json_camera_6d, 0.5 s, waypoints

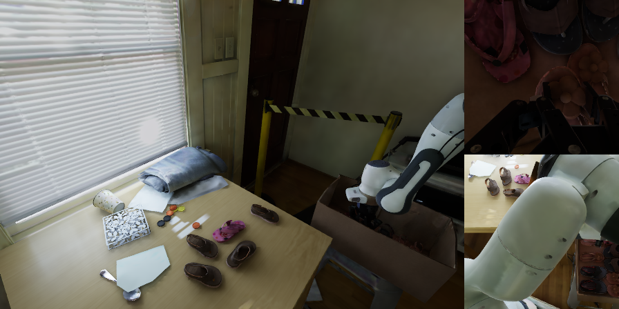R 581 334 1017, 7 87 48, 53 38 -76, 38. Camera 754, 3 -85 -52
{"arm": {"position": [0.581, 0.334, 1.017], "rotation": [0.848, -0.305, 0.433, 0.525, 0.376, -0.763], "gripper": 0.038}}

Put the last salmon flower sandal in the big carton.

{"arm": {"position": [0.578, 0.361, 1.042], "rotation": [0.847, -0.309, 0.433, 0.528, 0.384, -0.758], "gripper": 0.000}}
